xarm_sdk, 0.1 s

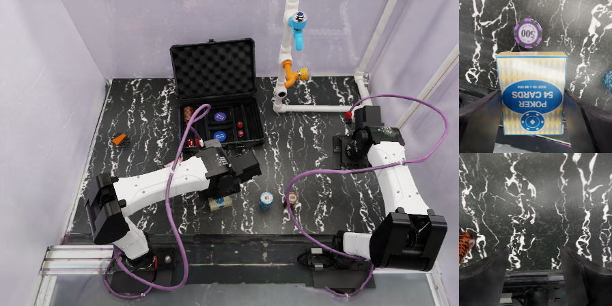R 242 -324 140, 33 -3 -94, -9 -100 0, 57. L 170 72 148, 45 17 -87, 29 -96 -4, 65. Camera -177 18 954, 51 2 -86, 0 -100 -2
right.set_servo_cartesian([241.7, -324.3, 140.3, -180.0, -19.4, -4.9])
right.set_gripper_position(533)
left.set_servo_cartesian([169.8, 71.5, 147.9, -177.4, -28.9, 15.5])
left.set_gripper_position(602)

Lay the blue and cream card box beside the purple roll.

right.set_servo_cartesian([241.9, -324.3, 140.3, -180.0, -19.5, -4.9])
right.set_gripper_position(542)
left.set_servo_cartesian([188.7, 33.2, 140.4, -179.0, -29.6, 2.0])
left.set_gripper_position(220)
